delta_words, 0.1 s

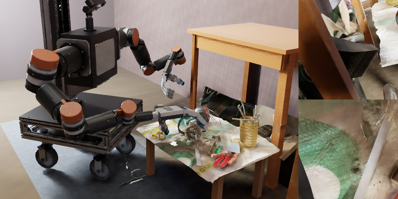R 141 755 1606, 15 99 -4, -94 16 29, 135, tips -101 -37 149, -160 -196 130, -129 -212 129, -102 -232 126. L 210 729 2291, 89 33 -30, -33 2 -95, 145, tips -104 35 147, -157 205 127, -127 222 126, -95 235 127. Camera 854, 0 34 94, 100 0 0

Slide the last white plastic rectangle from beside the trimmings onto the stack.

R left 23 up 30 away 18 tipaway 2 tipleft 7 close 1t500500500i500500500m500501500r500500500 L close 1t500500500m500500500r500500500
